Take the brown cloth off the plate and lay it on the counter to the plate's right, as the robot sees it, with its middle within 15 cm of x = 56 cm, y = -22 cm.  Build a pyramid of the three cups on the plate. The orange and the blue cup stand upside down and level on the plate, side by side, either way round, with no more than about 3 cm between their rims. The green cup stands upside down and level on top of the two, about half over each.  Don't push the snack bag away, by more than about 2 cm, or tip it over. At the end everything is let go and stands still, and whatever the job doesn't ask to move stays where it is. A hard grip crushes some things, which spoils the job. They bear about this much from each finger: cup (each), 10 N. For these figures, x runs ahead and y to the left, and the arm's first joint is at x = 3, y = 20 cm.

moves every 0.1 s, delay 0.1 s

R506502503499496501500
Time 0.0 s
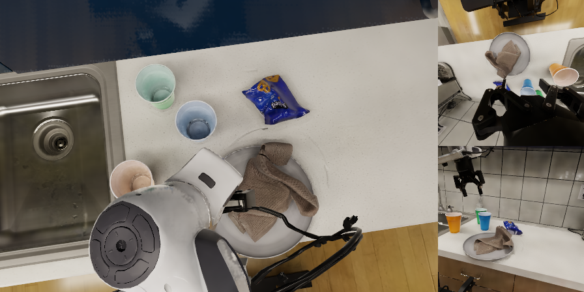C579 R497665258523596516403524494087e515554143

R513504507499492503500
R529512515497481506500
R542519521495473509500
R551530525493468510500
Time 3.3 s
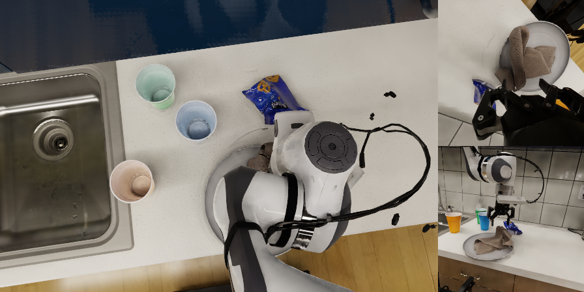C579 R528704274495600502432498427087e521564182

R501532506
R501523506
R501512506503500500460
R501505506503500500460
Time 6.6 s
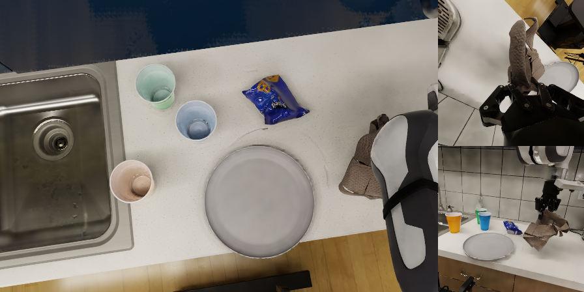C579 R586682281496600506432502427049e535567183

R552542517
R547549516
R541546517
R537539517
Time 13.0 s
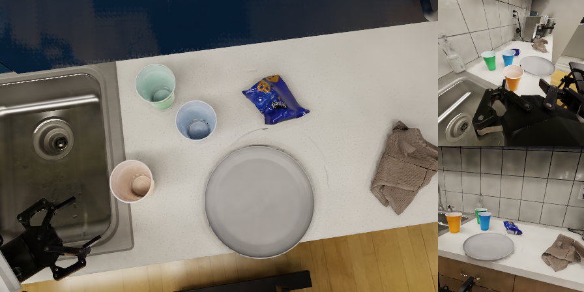C579 R435689251574537556560499420087e470585184

R505564522503498499500
R510548522
R508537519
R501524511501498502500
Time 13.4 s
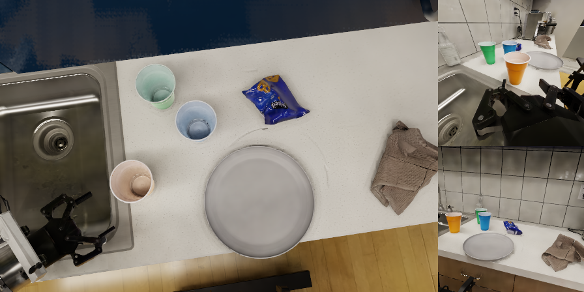C579 R438706255576533556560498420087e464597190

R496515506501497502500
R492510503501497502500
R492509502501496502500
R492509501501496502500
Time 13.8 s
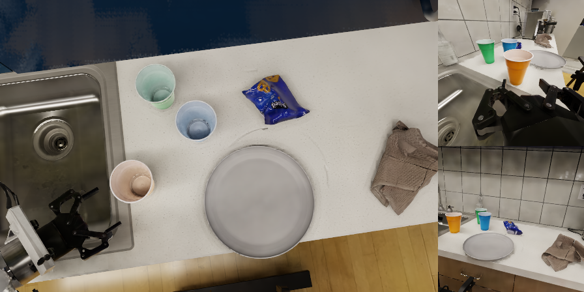C579 R440709257576533555559498420087e464599191

R492509501501496502500
R494508500501497501500
R496505500
R498503500
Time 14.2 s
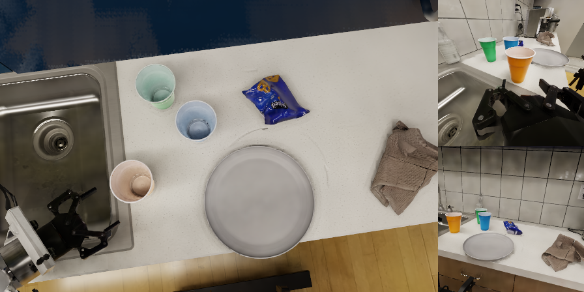C579 R438711257574534557561499421087e464600191

hold
hold
hold
hold
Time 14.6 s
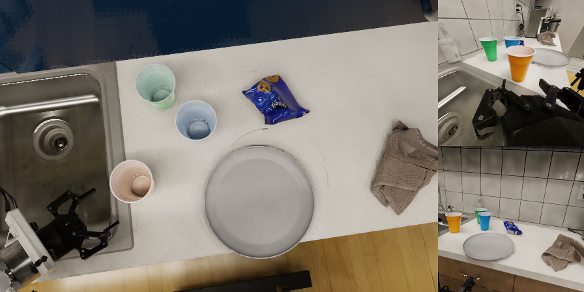C579 R438711257574534558562500422087e463600190

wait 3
R505501504
R510503507
R521507515
R530511521
R536515523
R538516523
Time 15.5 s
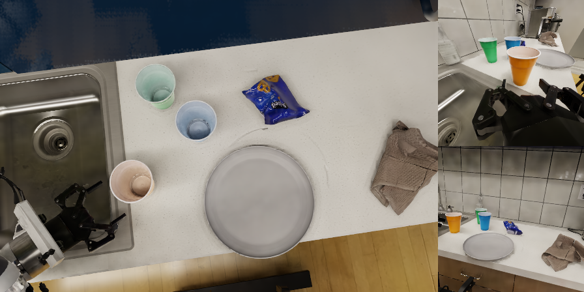C579 R442713262574533559562500422087e464600192

R534515519
R530514516
R522511510499500501484
R516509506499500501484
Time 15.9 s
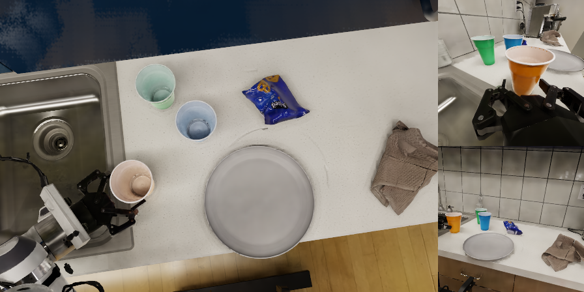C579 R452717270574533558562500421086e467600195

R510506501499500501486
R506505499
R505504498
R505504498
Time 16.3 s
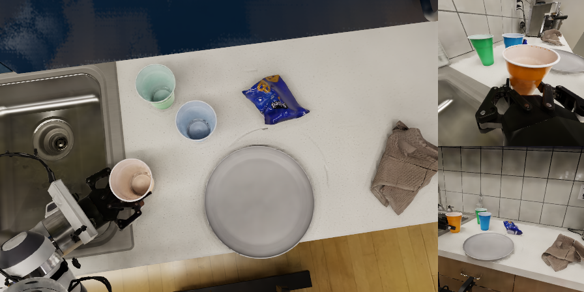C579 R454718271574534558562500421071e468600196

R505494498
R505484498
R504470497497499503500
R504457496495499505500
R504458493487498514500
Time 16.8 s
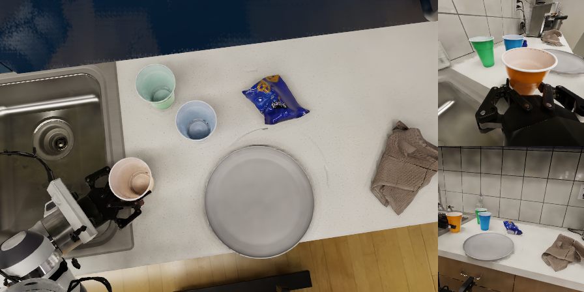C579 R454715272574534558562501421071e470598196

R505463488479497522500
R507476482470495532500
R509485478464493537500
R511493475461491539500
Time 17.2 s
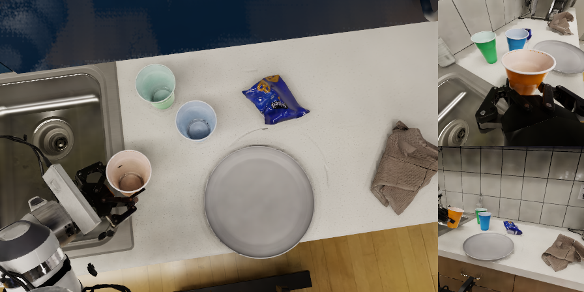C579 R451709272560562551564502423071e483583193

R510498473461490540500
R507505472462490539500
R503511473462490538500
R500516477466491533500
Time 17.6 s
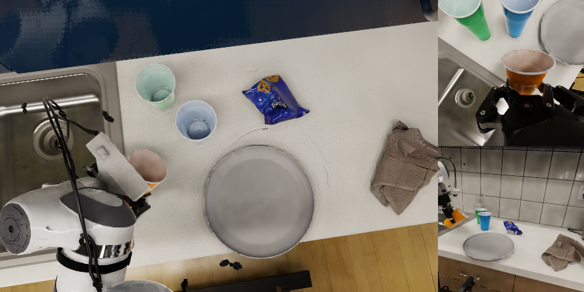C579 R453710267522595521569500427071e503572192

R496520481470492530500
R491525486478494523500
R488527490485495517500
R485524494491496510500
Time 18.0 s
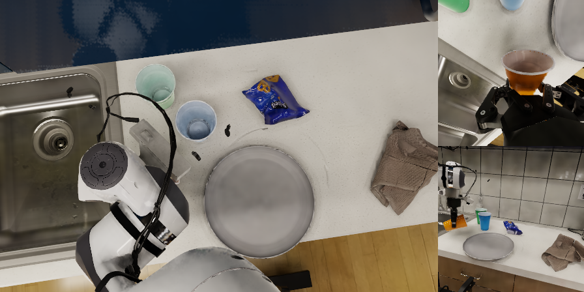C579 R456716263496600494572499431071e517575198

R485518496494497507500
R486509497497497504500
R490503499498497503500
R492499500499497502516
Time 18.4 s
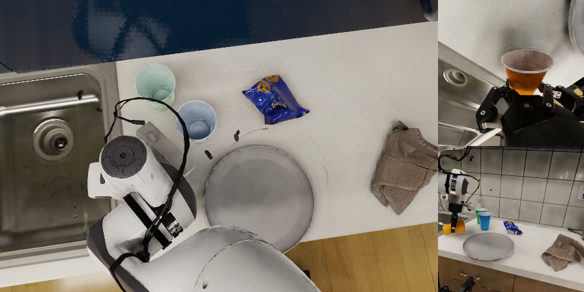C579 R454722261490599489573499432071e520580203

R493498500499497502516
R493496500503497498514
R494496499506497495505
R496493499517498485500
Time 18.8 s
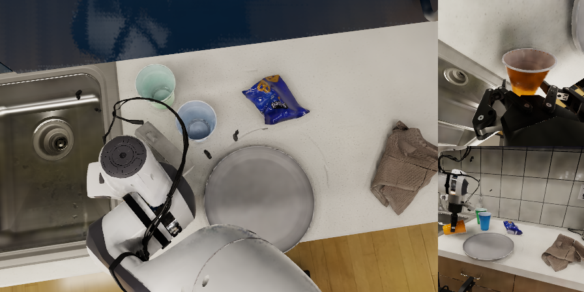C579 R453722262490599489574500432087e518580203

R500489500527499475500
R502485497534500468500
R501480495529501475500
R503475496533502473500
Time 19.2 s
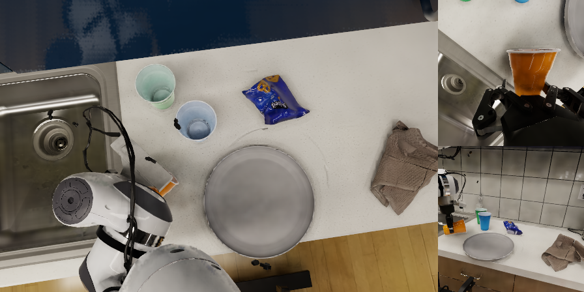C579 R451724262512599512576499435087e505578199

R511476501538502468500
R513478503544502463500
R506481502544502464500
R500485503541501468500
